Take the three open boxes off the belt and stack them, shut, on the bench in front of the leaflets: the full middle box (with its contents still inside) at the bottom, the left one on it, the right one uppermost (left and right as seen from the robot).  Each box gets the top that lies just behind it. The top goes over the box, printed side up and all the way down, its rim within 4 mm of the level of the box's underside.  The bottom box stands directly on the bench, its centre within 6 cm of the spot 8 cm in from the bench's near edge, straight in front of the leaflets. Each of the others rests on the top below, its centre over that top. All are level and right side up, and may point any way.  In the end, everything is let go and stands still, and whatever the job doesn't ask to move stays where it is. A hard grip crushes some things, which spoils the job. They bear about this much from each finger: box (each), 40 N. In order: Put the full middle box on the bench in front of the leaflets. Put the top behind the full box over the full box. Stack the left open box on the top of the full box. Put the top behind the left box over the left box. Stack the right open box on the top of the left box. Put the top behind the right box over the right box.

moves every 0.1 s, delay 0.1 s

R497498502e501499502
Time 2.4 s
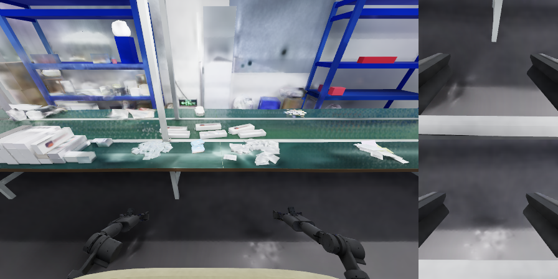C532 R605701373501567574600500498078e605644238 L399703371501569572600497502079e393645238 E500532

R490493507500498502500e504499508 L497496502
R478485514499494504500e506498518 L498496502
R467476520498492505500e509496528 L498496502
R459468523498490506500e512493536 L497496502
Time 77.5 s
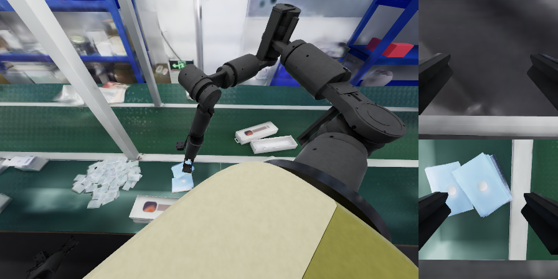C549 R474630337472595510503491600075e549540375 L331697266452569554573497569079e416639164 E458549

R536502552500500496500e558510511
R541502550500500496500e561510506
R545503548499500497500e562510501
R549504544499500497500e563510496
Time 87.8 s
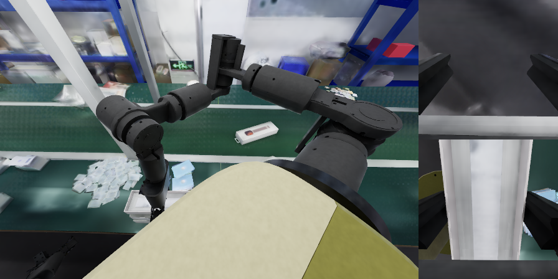C549 R456629289484599501501499600067e504551349 L331697266452569554573497569079e416639164 E458549

R501508500
R500506499
R500506500
R500503500500500500514
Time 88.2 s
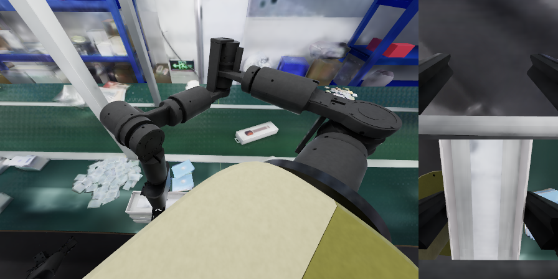C549 R456632289484599501502499600067e504552349 L331697266452569554573497569079e416639164 E458549

R500501500500500500511
R500500500500500500509
hold
hold
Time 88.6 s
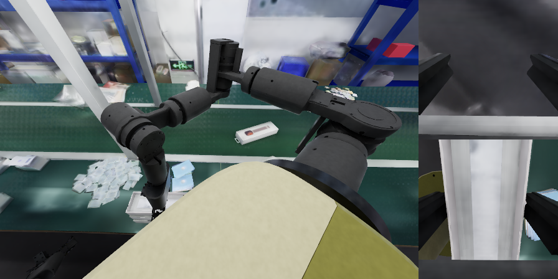C549 R456633289484599501502499600075e504552349 L331697266452569554573497569079e416639164 E458549

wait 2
R500494500
R500488500
R500486499
R500485500
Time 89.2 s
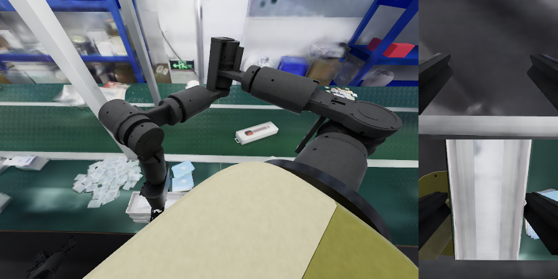C549 R456629288484599501502500600075e504551348 L331697266452569554573497569079e416639164 E458549

R500486500
R500491500
R500496500
hold
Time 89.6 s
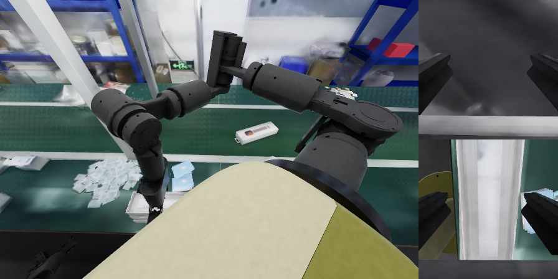C549 R456626288484599501501500600075e504548348 L331697266452569554573497569079e416639164 E458549

hold
hold
R500500503e501500502
R500501510e505500506
R500501520501499500500e510500512
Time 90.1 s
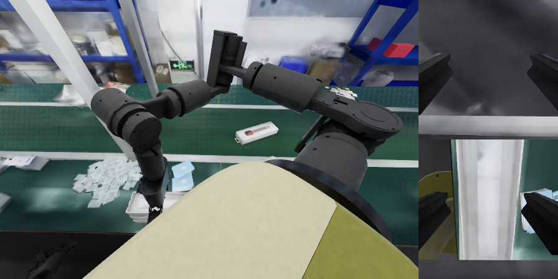C549 R456625290484599501501500600075e505548350 L331697266452569554573497569079e416639164 E458549

R500501531502498500500e515500517
R501502540e521500523
R503502548502499500500e527500527
R507502556502498500500e532500529
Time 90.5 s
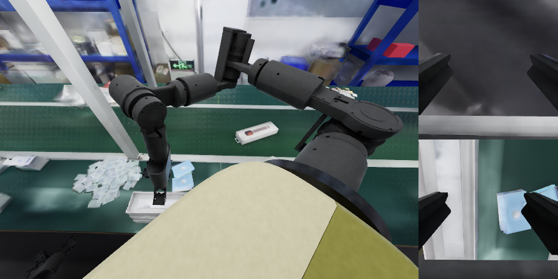C549 R457626306484599503498497600075e514548358 L331697266452569554573497569079e416639164 E458549

R512503562502497499500e539501531
R517504567503497499500e545501531
R523504570503497499500e550501529
R530504572503497499500e556501527
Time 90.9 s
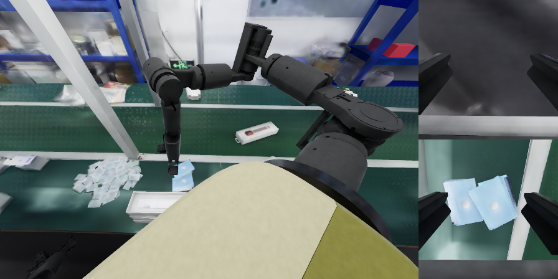C548 R470628334485599506490492599075e538550371 L338698264451569553572497570079e425640163 E458549

R537505572503498499500e562501524
R545506570503497498500e565501519
R552506567502497498500e569502513
R557506563502497498500e571502507
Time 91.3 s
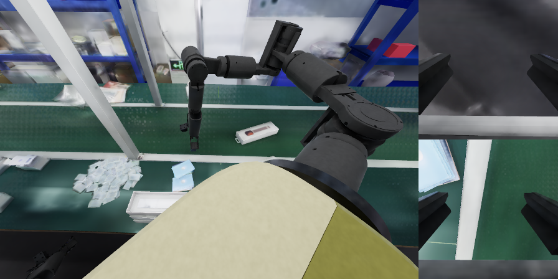C548 R488630363487599509483489598075e564550379 L338698264451569553572497570079e425640163 E458549

R563507558502497498500e571502501
R567507552502497498500e571502494
R570507545502497497500e568502488
R572507537501497497500e565502482
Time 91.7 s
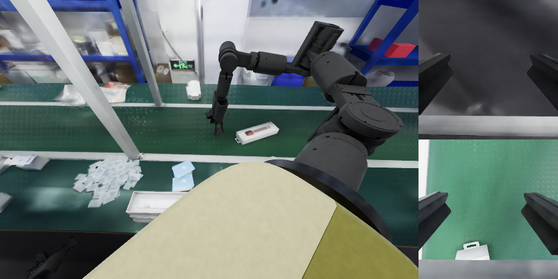C548 R515633386490599512475486596075e593551378 L338698264451569554572497570079e425640163 E458549

R571507529501497498500e563503477
R570507523501498498500e558503473
R568507516500498498500e552502470
R564506510500498498500e546501469
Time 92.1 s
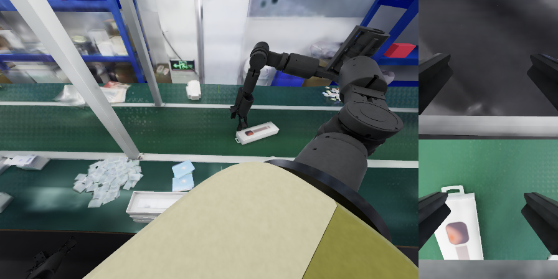C548 R544636396493599512469486594075e617552368 L338698264451569554572497570079e425640163 E458549

R558506505500498498500e540501469
R552505502500498498500e534502470
R545504499500498499500e529502471
R538504497500498499500e524501474
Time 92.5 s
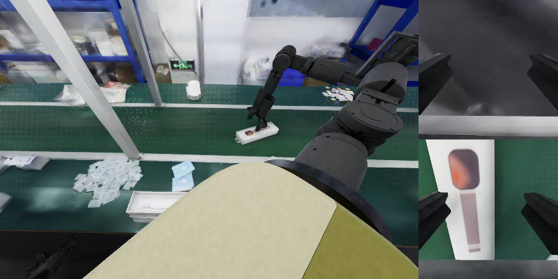C548 R567639397495599512464487593075e632553356 L338698264451569554572497570079e425640163 E458549

R530503497e517501479
R521502498e512500485
R512501499e507500491
R505500499e502500497
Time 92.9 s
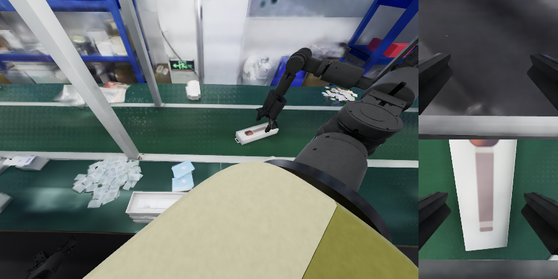C549 R571639394496599511465488593075e633552347 L331697266452569554573497569079e416639164 E458549

hold
hold
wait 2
R496504498500499500500
R492508497
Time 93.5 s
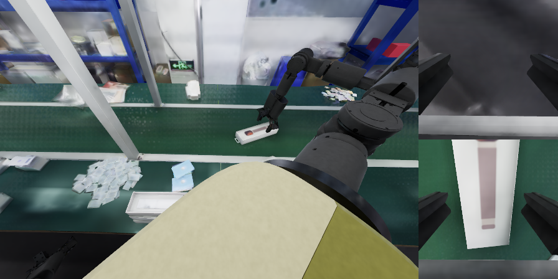C549 R570639394495599512465487593075e633552346 L331697266452569554573497569079e416639164 E458549

R490510496
R490510496
R490510497501499500500
R491508497
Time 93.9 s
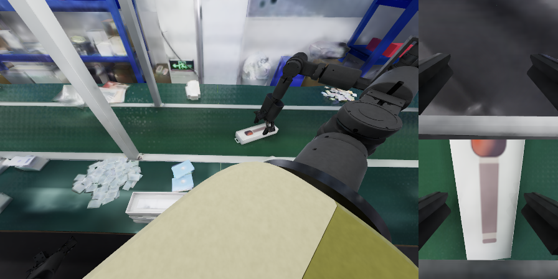C549 R566643393495599512464487593075e632552348 L331697266452569554573497569079e416639164 E458549

R496508498
R499510501
R499506503
R498502504
